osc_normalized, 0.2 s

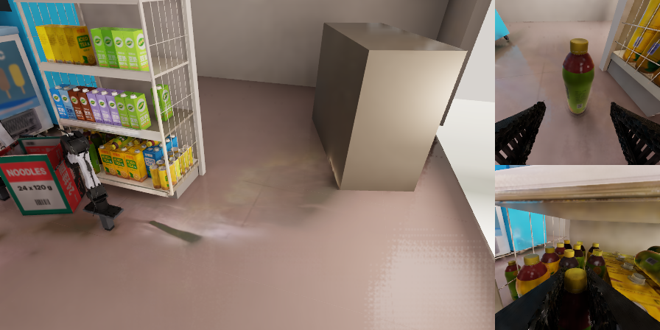R 299 -93 260, 96 24 16, 24 -97 4, 30. L 377 323 69, 90 -23 -38, -25 -97 0, 94. Camera -907 -1571 1074, 80 27 -53, 32 -95 0

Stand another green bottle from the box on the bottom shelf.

[0.135, 0.012, -0.094, 0.004, -0.026, -0.089, 0.47, 0.000, 0.000, 0.000, 0.000, 0.000, 0.000, -1.00]
